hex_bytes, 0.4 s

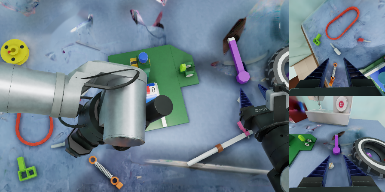R 293 822 249, -19 44 88, 98 -1 22, 48. L -133 786 117, -46 89 -3, 47 27 84, 51. Camera 858, 2 96 27, 100 -3 0

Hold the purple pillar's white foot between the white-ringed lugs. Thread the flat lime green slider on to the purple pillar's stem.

7F78077FE8008008008818525E499D9DB9B0284811
